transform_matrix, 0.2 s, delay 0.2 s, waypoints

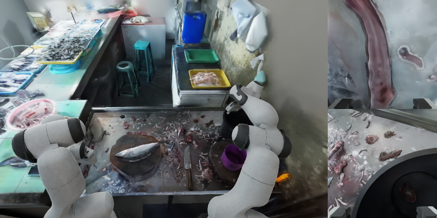R 700 -516 279, -2 27 -96, 48 -84 -25, 67. L 319 568 71, -31 3 -95, -11 -99 0, 62. Camera -86 -12 1129, 68 2 -73, 4 -100 1
right matrix: 0.874 0.485 -0.020 0.700 0.471 -0.839 0.273 -0.516 0.116 -0.248 -0.962 0.279; gripper: 0.067
left matrix: 0.945 -0.114 -0.305 0.319 -0.110 -0.993 0.032 0.568 -0.307 0.004 -0.952 0.071; gripper: 0.062

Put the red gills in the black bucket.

right matrix: 0.900 0.434 -0.034 0.662 0.428 -0.867 0.254 -0.455 0.081 -0.243 -0.967 0.279; gripper: 0.070
left matrix: 0.945 -0.117 -0.305 0.319 -0.111 -0.993 0.039 0.568 -0.307 -0.003 -0.952 0.071; gripper: 0.063
